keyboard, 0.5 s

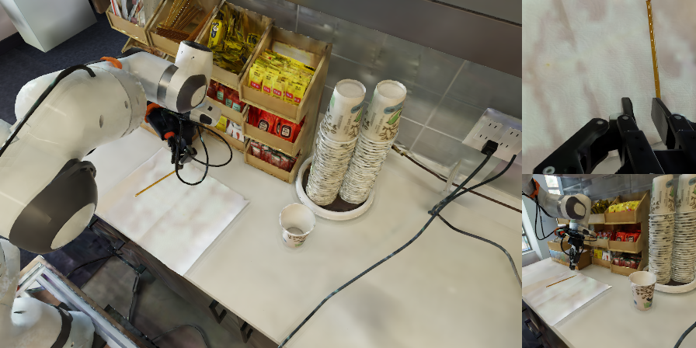R -242 760 569, -28 92 -28, -59 6 81, 26. Camera 836, 0 82 57, 100 0 0

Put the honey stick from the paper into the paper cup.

> a11 f13 w7 q2 j2
